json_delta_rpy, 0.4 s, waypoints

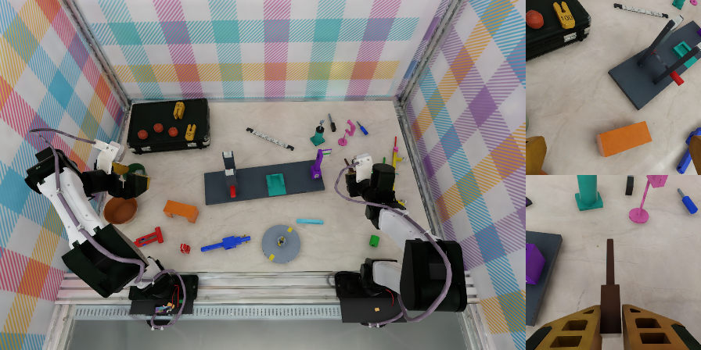R 335 -290 91, 81 14 -57, 23 -97 9, 11. L 258 357 240, 55 -54 -64, -50 -82 26, 93. Camera -163 1 960, 50 1 -87, -1 -100 -1

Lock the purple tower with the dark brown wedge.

{"right": {"position": {"x": -58.4, "y": 71.3, "z": -35.8}, "rotation": {"roll": 2.7, "pitch": -2.0, "yaw": -6.7}, "grip": 0.00}, "left": {"position": {"x": 0.0, "y": 0.0, "z": 0.1}, "rotation": {"roll": -0.1, "pitch": -0.1, "yaw": 0.0}}}
